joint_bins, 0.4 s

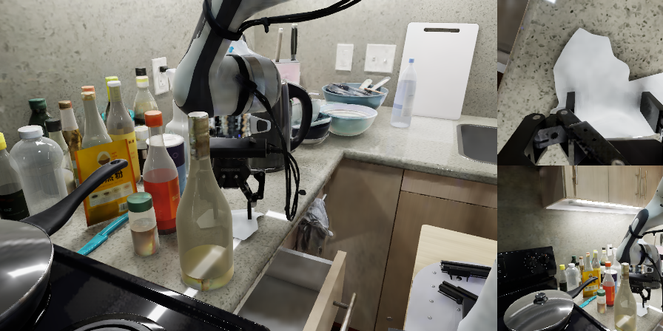R joints 21 23 -33 -130 30 138 33, 489 -87 19, -11 14 -98, 91 41 -4, 67. Camera 159 469 422, 43 -81 -41, -88 -47 0

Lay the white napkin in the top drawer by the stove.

127 127 129 128 126 128 129 21
